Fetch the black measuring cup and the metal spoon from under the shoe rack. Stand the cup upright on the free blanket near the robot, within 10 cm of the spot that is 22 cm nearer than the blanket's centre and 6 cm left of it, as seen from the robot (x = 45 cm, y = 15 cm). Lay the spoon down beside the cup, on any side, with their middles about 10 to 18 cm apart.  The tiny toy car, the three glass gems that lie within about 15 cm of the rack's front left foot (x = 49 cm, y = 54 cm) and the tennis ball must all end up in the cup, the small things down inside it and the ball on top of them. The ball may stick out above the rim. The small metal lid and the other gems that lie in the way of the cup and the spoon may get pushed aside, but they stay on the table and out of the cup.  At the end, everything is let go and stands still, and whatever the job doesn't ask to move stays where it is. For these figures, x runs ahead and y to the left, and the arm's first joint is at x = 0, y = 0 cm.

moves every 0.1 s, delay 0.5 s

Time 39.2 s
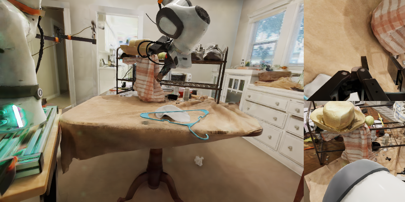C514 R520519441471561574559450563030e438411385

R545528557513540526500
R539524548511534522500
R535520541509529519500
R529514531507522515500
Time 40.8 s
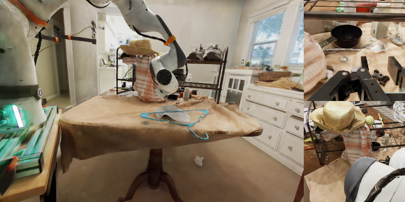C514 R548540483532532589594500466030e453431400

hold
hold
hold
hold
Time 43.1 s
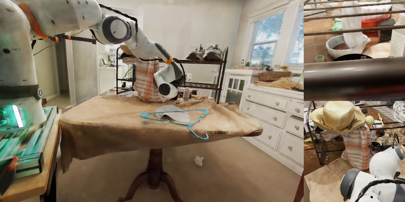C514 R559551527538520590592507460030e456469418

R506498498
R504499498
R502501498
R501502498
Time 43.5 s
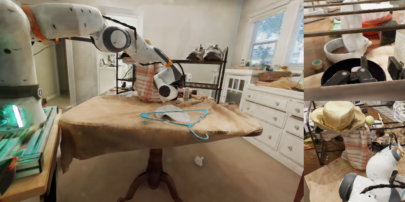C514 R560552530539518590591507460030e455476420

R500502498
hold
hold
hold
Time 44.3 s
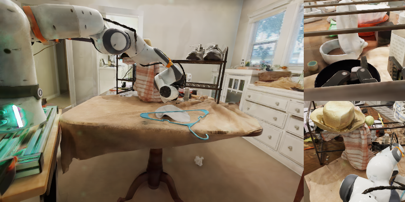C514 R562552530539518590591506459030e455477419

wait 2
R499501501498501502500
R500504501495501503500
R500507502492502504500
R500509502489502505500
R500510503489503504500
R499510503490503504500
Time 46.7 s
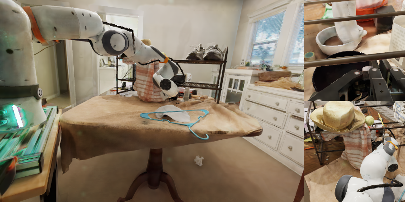C514 R562555530540533586589507456006e452479423

R499503500
R499503500
R499503500
R499503500
R499503500
R499503500
R499503500
R499503500
R499503500
R499502500
R499503500
R500496499505500499495
R500490499509501499495
R501484499514501498495
R502478498518501498495
R508475492517499497495
R513473487515499496495
R516474484512498495495
R517475483511497494495
R516477481509496494495
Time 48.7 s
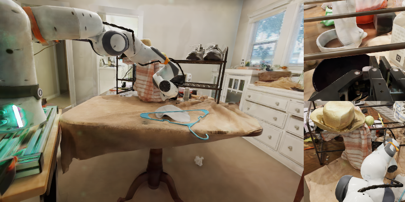C514 R562555531541527587589510456006e453479422

R515478479508495493495
R514478474506494493495
R513478469505493493495
R507478463503492494495
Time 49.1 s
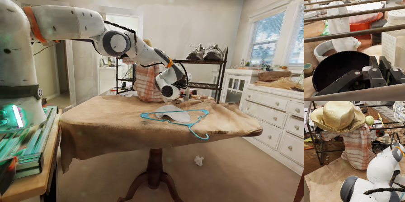C514 R566551527540517590590512458006e456480418

R500478459502492495495
R490477457500492497495
R481474457498492499495
R472472459495492500495
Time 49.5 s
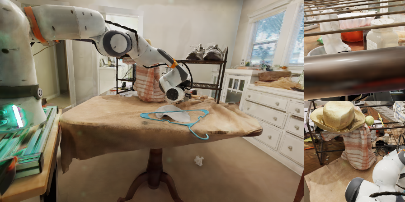C514 R571548520537512592592509462006e459480413

R465470460494492500495
R458470461493493501495
R452470462493493501495
R447471461493493502495
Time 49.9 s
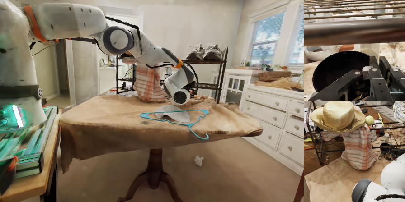C514 R573548509531511594595506468006e462475408

R444471461493493502495
R440470460492493502495
R436469459491493502495
R427468454489492502495
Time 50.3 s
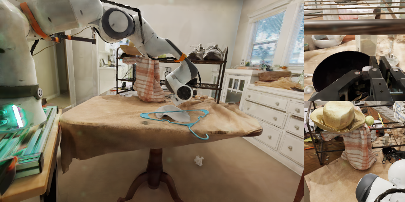C514 R569546498526520594596504473006e463462405

R419467450487492502495
R407471456492493503495
R396475464497494503495
R386481473503495503495
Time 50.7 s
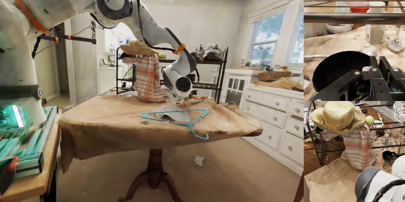C514 R560544488521532593597504477006e459446402

R380486478507495502495
R380485483511495502495
R383483485513496501495
R389486487513497501495
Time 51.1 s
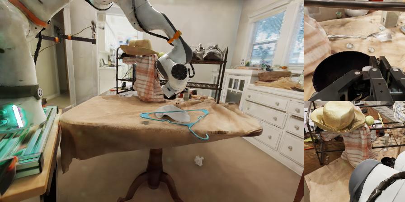C514 R544541476515542590598505482006e452430398

R395489489512499500495
R408499494510500499495
R420507500509501497495
R440508503507501497495
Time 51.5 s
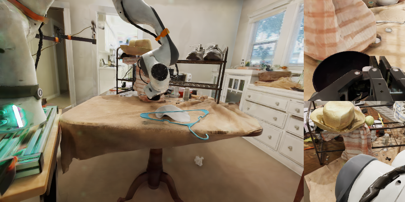C514 R514545470508540591599510487006e445420394

R456509505506501497495
R474506504506501497495
R485503504506501496495
R490498504505501496495
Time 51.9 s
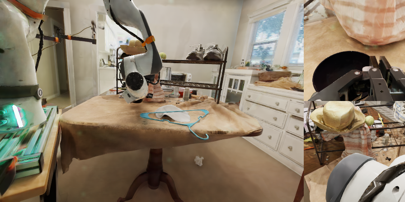C514 R489550466505535594599514490006e443416393

R491498503504501497495
R491498503503501497495
R491498503503501497495
R491498503503501497495
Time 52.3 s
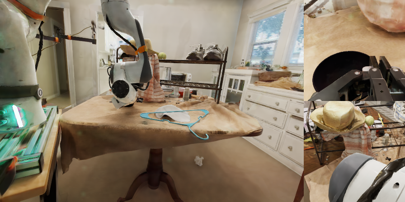C514 R480555467505533594599514490006e444418394

R491498503503501497495
R491499502502501498495
R491499502
R491499502
R491499502
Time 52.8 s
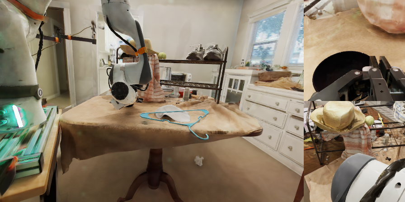C514 R480555467505532595599513490006e445419394

R491499502
R491499502
R491499502
R494498502
R496497501
R496497501501501498525
R496497501502501498525
R496497501502501498523
R498495502502501498514
R499492503502501498506
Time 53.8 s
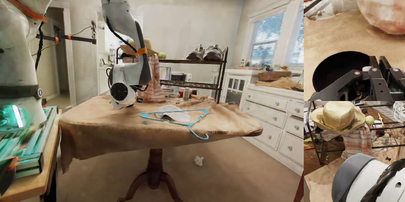C514 R480555467505531595599513490006e445419394

R500490503502501497500
R500490502502501498500
R500491501
R499492500
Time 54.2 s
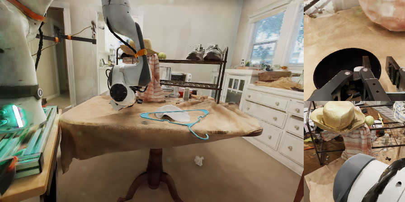C514 R479557466505532595599514490030e446420394

R499492499
R498493499
R497494499
R497485498
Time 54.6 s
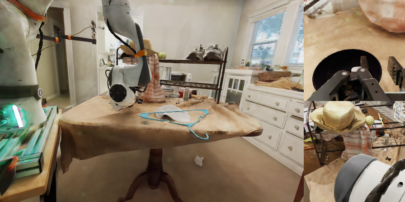C514 R479557467506531595599512490030e446420394

R498476498
R510469498499499500500
R521465496497499500500
R542474493493497500500
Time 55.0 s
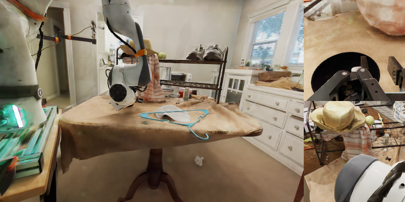C514 R480555468507530595599511489030e445419393

R559484490490496500500
R575493489488495500500
R584500490487495499500
R586508496487495499500
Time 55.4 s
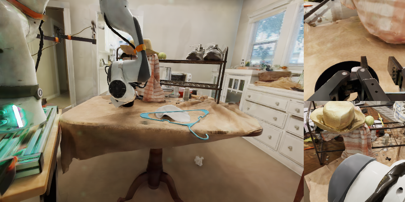C514 R482548468508528596599510489030e442415391

R585515503487495500500
R582525514487495500528
R580532522487494501528
R578538533487495501525
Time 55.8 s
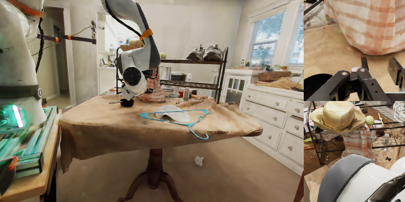C514 R499540465506535593599506491030e439413389

R576542542487495500516
R574544550488495500508
R572546554488495500500
R567545551489496499500
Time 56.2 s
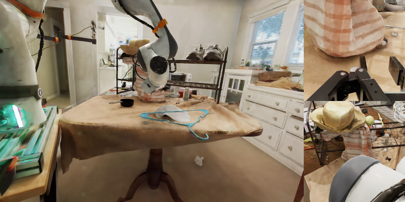C514 R522537466504543590600503494042e444418391

R562543546489497499500
R550539537490497499500
R541535530491498499500
R528530520493498499500
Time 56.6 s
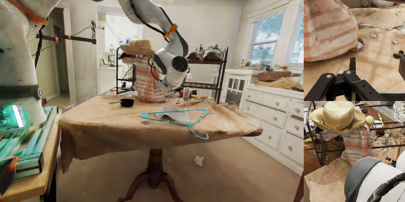C514 R541541478501550587600502497059e452430397

R518525513494499499500
R510522508495499500500
R506520506495499500500
R504519505495499500500
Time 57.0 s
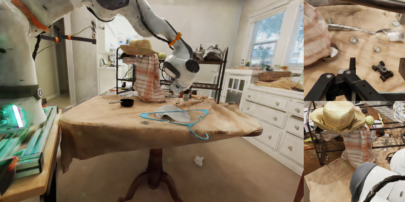C514 R554547488500555584600501500059e458445404

R502518505495498500500
R502516505496499500500
R502511505497499500500
R503505503
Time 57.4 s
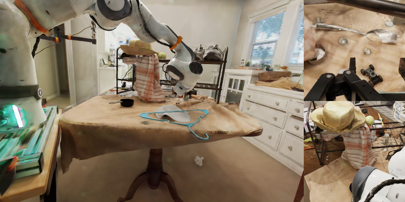C514 R558548491501555584600500499059e460451405

R503500501
R503497499
R502496498
R500497498
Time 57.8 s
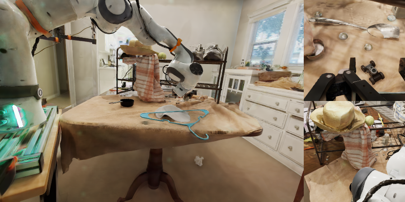C514 R558553492499558581600501501059e460454407

R499499498
R498499498
R498499499
R498499499
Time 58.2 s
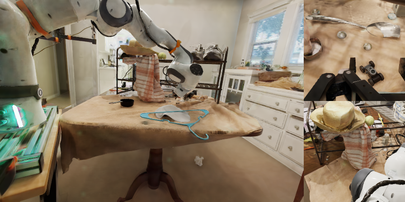C514 R559553492499559581600500501059e460456408

R498499499
R498499499
R497506503500499500500
R497513507500497500500
R496519511500496500500
R497524514501495500500
R500523515501496500500
R502522513502496500500
R503519511502497500500
R503516510502498500500
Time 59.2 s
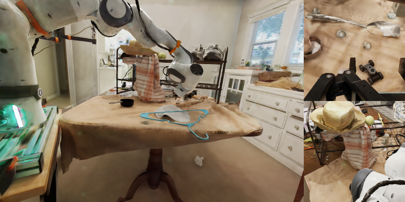C514 R558555492498560580600500502059e461458408

R503510508
R503505507
R503501507502498500460
R502499506502498500460
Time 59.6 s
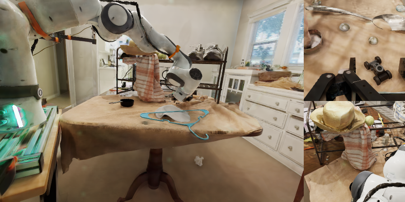C514 R557562494497560580600500504059e461463408

R502499505502498500460
R501500504502499501460
R500501504502499501463
R500502502501499500472
